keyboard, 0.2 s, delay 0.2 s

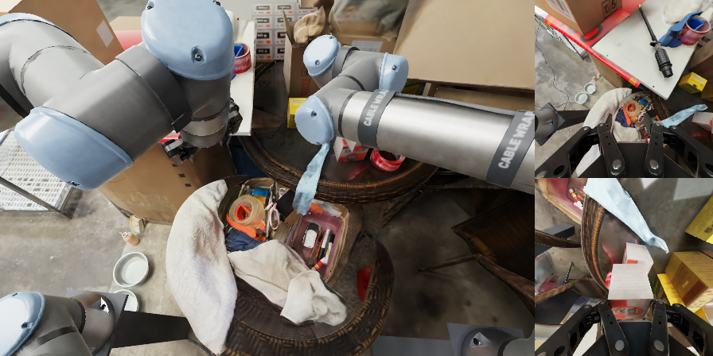R 254 575 511, 51 85 13, -26 1 97, 64. L -138 406 313, -22 93 31, 81 0 58, 64. Camera 739, -3 86 51, 100 3 0

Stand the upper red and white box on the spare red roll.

R> d9 r11 s8 q4 x40 L> x1
